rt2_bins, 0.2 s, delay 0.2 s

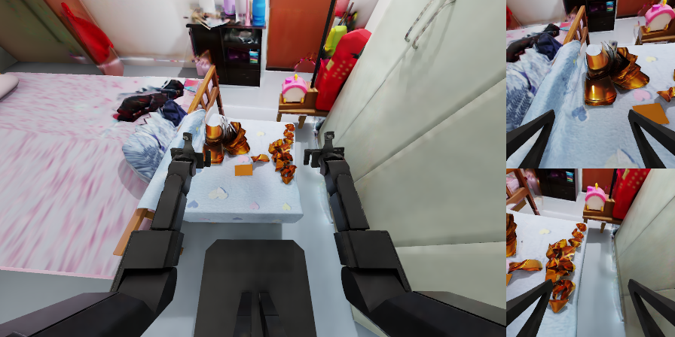R 603 -260 258, 84 -8 -54, -1 -99 13, 99. L 601 265 247, 83 8 -55, 0 -99 -13, 99. Base. Camera 219 24 773, 50 -1 -87, 0 -100 1

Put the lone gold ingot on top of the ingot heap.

0 128 128 128 128 128 128 2 128 128 128 128 128 128 3 136 127 128
